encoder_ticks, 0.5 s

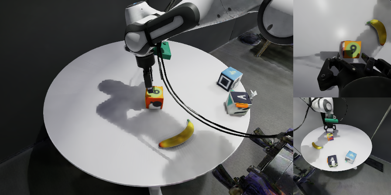R joints -2 66 10 -61 -13 112 -40, 705 40 94, -23 -6 -97, -75 64 14, 84. Camera 215 473 679, 55 -45 -70, -64 -77 1
2022,2800,2164,1356,1902,3325,1591,84

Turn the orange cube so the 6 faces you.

2016,2788,2160,1316,1904,3348,1609,84
